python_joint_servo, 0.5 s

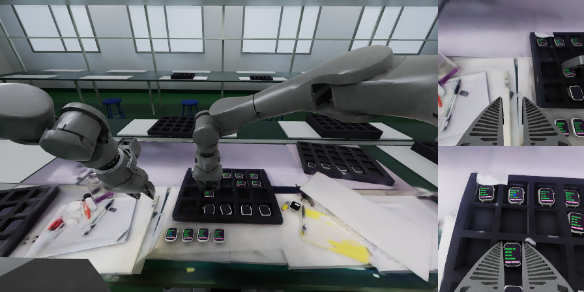R joints 14 -7 -119 -79 168 -15 -57, 298 63 28, 27 1 -96, 5 -100 0, 34. L joints -74 80 174 -140 -135 23 55, 178 265 118, 43 0 -90, -1 -100 0, 39. Base. Camera -241 24 553, 86 0 -50, 0 -100 1
right.servo_j([0.237, -0.115, -2.078, -1.375, 2.938, -0.268, -1.001])
right.gripper.move(0.034)
left.servo_j([-1.286, 1.394, 3.039, -2.441, -2.354, 0.402, 0.967])
left.gripper.move(0.039)
base.move(0.000, 0.000, 0.000)

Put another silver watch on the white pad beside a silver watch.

right.servo_j([0.272, -0.129, -2.066, -1.402, 2.961, -0.270, -1.029])
right.gripper.move(0.029)
base.move(0.000, 0.000, 0.001)
